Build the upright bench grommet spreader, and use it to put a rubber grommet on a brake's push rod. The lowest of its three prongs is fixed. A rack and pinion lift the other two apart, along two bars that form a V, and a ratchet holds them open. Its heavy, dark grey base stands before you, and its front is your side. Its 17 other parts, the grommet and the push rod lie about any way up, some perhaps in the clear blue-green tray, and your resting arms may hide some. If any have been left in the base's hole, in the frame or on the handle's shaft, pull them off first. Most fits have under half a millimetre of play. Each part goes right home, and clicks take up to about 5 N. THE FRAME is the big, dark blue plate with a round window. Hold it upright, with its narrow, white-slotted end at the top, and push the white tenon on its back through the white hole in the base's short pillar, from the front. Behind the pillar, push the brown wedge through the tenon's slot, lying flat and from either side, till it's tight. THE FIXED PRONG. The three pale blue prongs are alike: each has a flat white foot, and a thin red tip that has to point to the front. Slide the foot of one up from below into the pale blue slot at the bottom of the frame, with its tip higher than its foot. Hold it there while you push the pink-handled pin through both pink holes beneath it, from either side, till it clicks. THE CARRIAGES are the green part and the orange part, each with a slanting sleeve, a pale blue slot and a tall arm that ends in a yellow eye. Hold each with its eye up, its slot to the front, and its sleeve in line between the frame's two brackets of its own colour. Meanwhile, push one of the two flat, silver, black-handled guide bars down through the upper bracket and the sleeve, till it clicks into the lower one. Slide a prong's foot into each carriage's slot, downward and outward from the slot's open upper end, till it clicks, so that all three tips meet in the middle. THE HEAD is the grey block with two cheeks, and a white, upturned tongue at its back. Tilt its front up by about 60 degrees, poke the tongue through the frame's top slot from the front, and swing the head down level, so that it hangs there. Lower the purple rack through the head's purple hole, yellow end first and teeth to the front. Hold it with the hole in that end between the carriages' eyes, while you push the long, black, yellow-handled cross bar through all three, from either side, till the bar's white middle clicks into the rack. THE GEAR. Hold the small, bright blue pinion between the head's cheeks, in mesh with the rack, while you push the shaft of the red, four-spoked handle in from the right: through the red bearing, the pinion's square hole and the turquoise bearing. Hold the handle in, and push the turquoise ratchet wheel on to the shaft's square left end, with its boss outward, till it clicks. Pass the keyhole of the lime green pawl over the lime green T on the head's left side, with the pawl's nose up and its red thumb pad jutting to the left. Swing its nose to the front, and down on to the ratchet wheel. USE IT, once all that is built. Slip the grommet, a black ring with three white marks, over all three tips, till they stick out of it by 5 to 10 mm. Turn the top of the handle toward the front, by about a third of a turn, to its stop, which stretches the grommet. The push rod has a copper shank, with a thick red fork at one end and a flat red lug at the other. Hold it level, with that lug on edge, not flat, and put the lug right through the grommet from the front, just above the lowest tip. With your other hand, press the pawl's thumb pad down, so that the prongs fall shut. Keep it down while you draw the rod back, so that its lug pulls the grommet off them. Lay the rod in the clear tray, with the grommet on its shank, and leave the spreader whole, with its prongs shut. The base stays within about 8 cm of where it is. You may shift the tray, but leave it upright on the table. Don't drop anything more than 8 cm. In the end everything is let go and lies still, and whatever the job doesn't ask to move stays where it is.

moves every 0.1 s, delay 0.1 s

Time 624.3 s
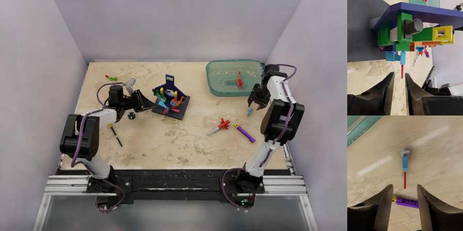C561 R607721385512597520587499451040 L477711381581535548547413483017

hold
hold
hold
hold
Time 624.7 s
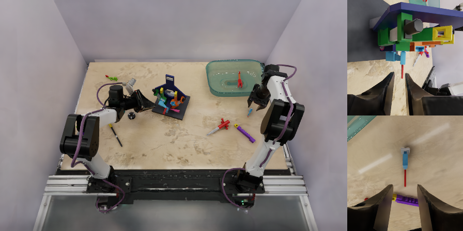C561 R607721384511598519587500451040 L477711381581535548547413483017

R503511504
R504520506
R504521506
R504525505501500499488
R503524503500500499488
R503524503500500499491
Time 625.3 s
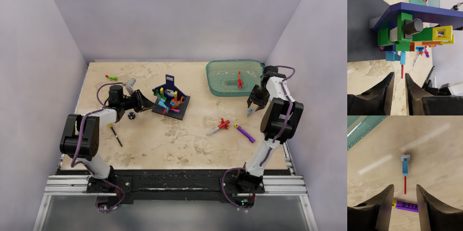C561 R607725386511598519587500450033 L477711381581535548547413483017

R504521504
R503520502
R503518501
R503517501
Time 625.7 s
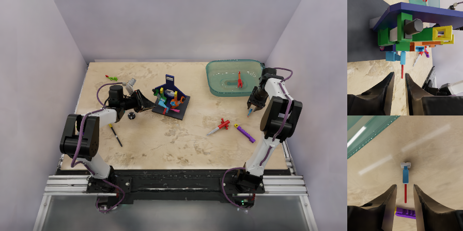C561 R608730387511598519587500450029 L478711381581535548547413483017

R503518501
R503518500
R502516499
R502513498
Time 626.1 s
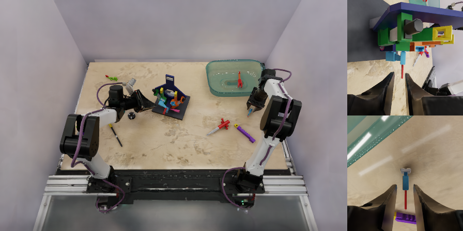C561 R608732388511597519587500450029 L478711381581535548547413483017

R501510498
R501509498
R501509497
R501509497
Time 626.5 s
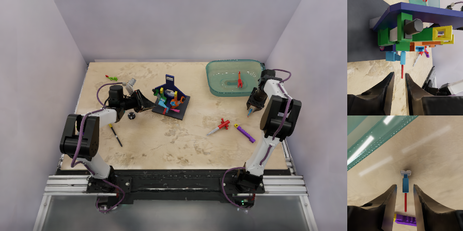C561 R609733388511597520587500450029 L478711381581535548547413483017

R501508497
R501505499
R501502500
hold
